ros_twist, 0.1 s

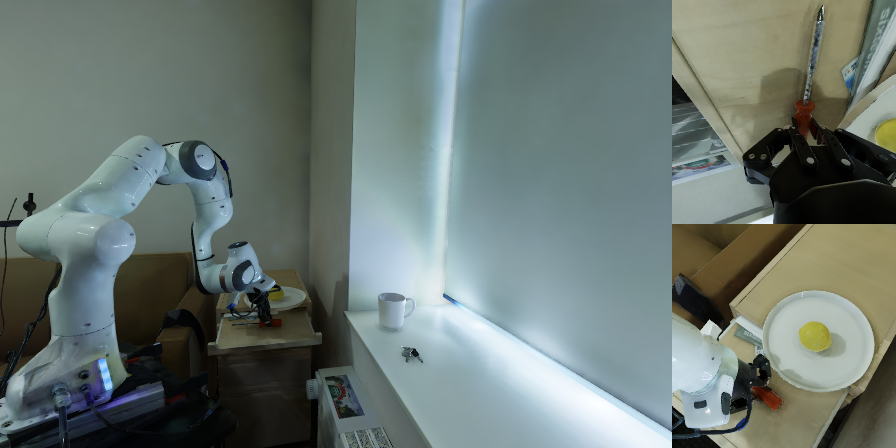R 592 91 23, 37 -1 -93, 67 70 26, 28. Camera -214 -848 562, 79 60 -13, 61 -79 0

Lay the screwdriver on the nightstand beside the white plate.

twist: {linear: {x: -0.016, y: -0.009, z: 0.139}, angular: {x: 0.00, y: 0.00, z: 0.00}}
gripper: {position: 0.000}
